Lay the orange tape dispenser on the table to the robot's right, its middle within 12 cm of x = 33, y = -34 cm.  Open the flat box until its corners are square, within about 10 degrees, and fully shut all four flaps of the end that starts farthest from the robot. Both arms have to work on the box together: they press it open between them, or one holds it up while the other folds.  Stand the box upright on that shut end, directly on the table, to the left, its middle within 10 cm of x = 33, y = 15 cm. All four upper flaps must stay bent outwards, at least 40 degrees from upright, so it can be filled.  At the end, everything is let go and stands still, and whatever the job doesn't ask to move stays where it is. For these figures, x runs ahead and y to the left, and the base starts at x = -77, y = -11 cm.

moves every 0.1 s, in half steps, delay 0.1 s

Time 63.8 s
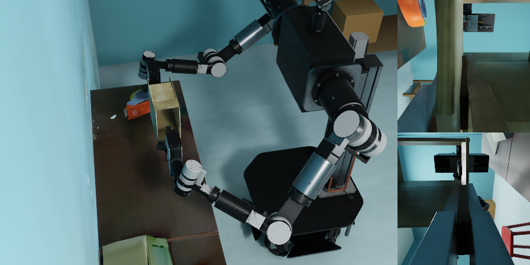C544 R463830629520502402499600502000e523859726 L474828593481503598499400503002e563843489 E500530

R512514445
R510474459
R506444481
R505438485
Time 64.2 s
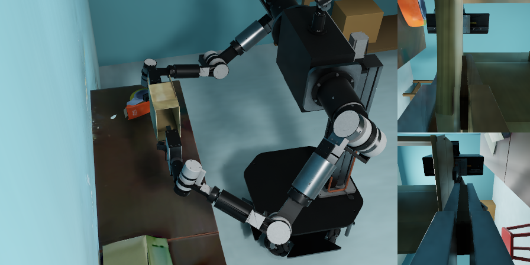C544 R465831622519502402500600502000e525858723 L474828593481503598499400503002e563843489 E500530

R505442485
R504460478e486484499
R505478471e490488498
R506492479
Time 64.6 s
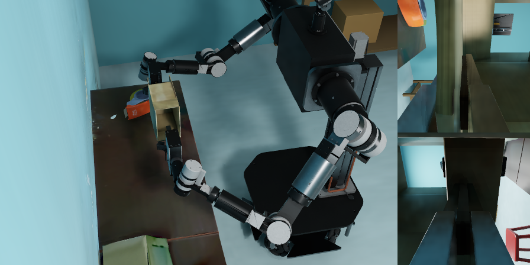C544 R466821617519501402500600501000e522854721 L474828593481503598499400503002e563843489 E500530

R505498487
R501500494
hold
hold
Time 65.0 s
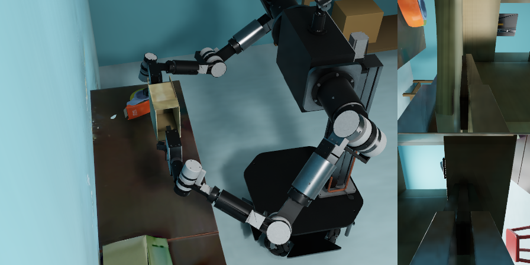C544 R466820615519502402500600502000e522853720 L474828593481503598499400503002e563843489 E500530

hold
R497506518
R495510540
R480518565
R469526582
R433520544
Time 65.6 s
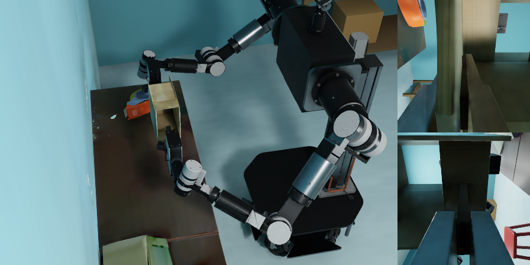C544 R464823625520502402500600502000e520854725 L474828593481503598499400503002e563843489 E500530

R398510501
R422498471
R452494452
R503496460
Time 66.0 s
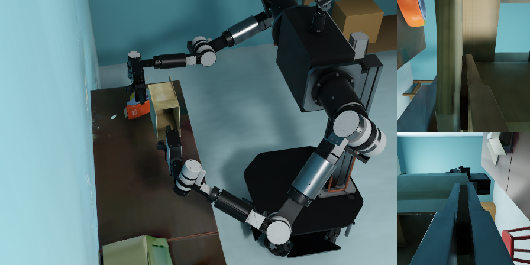C544 R447826625519502402500600502000e511844727 L474828593481503598499400503002e563843489 E500530

R548496472
R560504483
R563502491
R548502483
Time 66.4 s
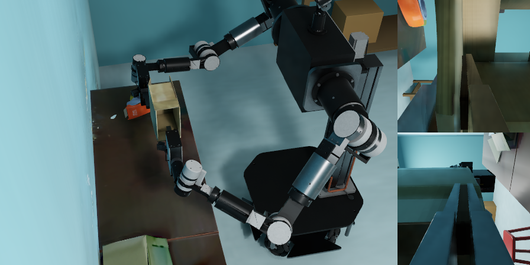C544 R456825619520502402500600502000e515847723 L474828593481503598499400503002e564843489 E500530

R531502473
R518500479
R508500487
R503498515
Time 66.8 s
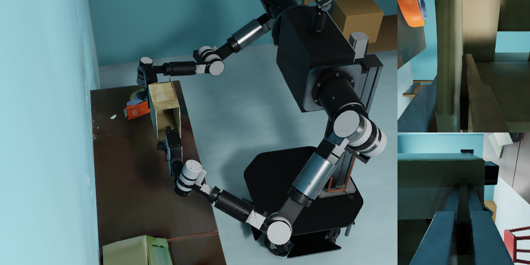C544 R462825614520502402500600502000e520852721 L474828593481503598499400503002e564843489 E500530

R503498539
R510500567
R520500589
R559504566
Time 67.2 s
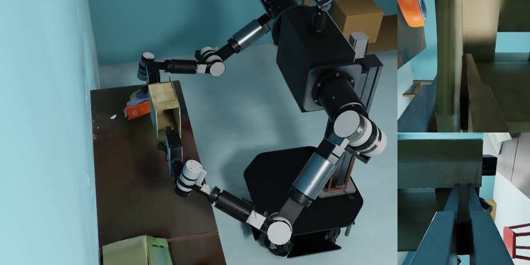C544 R464824625520502402500600502000e522857725 L474828593481503598499400503002e564843489 E500530

R595508536
R584508499e553550512
R561504469e535528498
R511502461
